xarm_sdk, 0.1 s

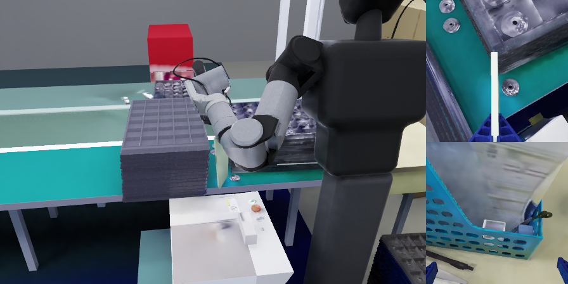R 444 -334 235, 79 19 -58, 26 -97 4, 103. L 181 376 236, 54 -30 -79, -48 -88 0, 5. Camera -939 559 813, 87 -11 -48, -13 -99 0
right.set_servo_cartesian([443.7, -334.1, 235.4, 176.0, -54.3, 18.0])
right.set_gripper_position(850)
left.set_servo_cartesian([180.8, 376.0, 235.8, 179.7, -38.2, -28.2])
left.set_gripper_position(41)

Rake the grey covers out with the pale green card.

left.set_servo_cartesian([199.5, 377.7, 239.3, 180.4, -38.9, -29.2])
left.set_gripper_position(0)
